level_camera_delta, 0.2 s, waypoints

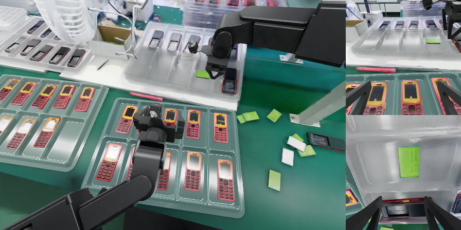R 162 420 440, 7 99 12, 31 -13 94, 61. L -30 420 256, 15 26 95, 99 1 -16, 99. Base. Camera 529, 0 86 50, 100 0 0

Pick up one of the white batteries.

R543490466499504501501 L500500500500500500499 B500500500
